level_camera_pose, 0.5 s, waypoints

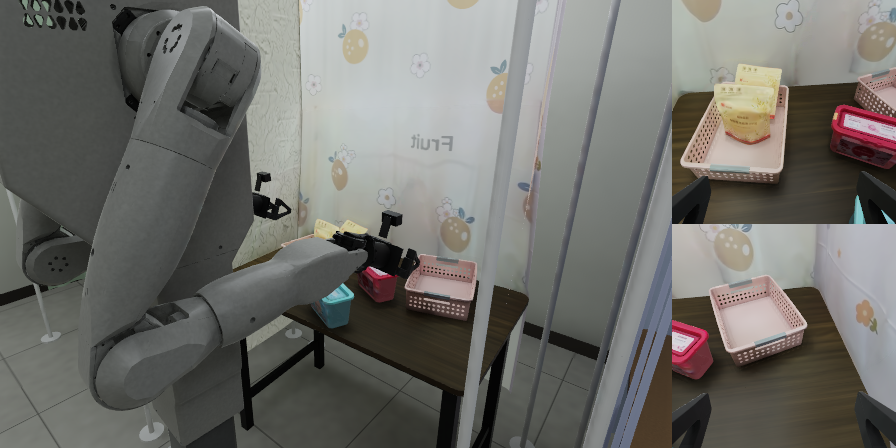R 159 419 903, 65 38 66, 70 2 -71, 89. L -185 405 1257, 67 34 66, 71 -2 -71, 89. Base. Head 0 31. Camera 723, 0 34 94, 100 0 0
R540605476565538566570502429089 L454601564567534566571498429089 B500500500 E500500

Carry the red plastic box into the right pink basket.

B523493493
